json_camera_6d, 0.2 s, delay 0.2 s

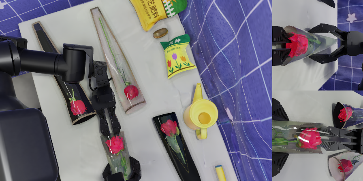R -56 257 1050, -19 -43 88, 95 -31 5, 72. L -84 164 1066, 20 93 30, -97 22 -6, 13. Camera 1106, 0 -19 -98
{"right": {"position": [-0.056, 0.257, 1.050], "rotation": [-0.248, -0.848, -0.469, 0.950, -0.308, 0.053], "gripper": 0.072}, "left": {"position": [-0.084, 0.164, 1.066], "rotation": [0.119, 0.282, -0.952, -0.973, 0.224, -0.055], "gripper": 0.013}}

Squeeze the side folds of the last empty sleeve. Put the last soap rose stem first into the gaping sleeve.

{"right": {"position": [-0.058, 0.258, 1.052], "rotation": [-0.247, -0.848, -0.468, 0.950, -0.307, 0.055], "gripper": 0.065}, "left": {"position": [-0.081, 0.169, 1.061], "rotation": [0.113, 0.284, -0.952, -0.973, 0.226, -0.049], "gripper": 0.012}}
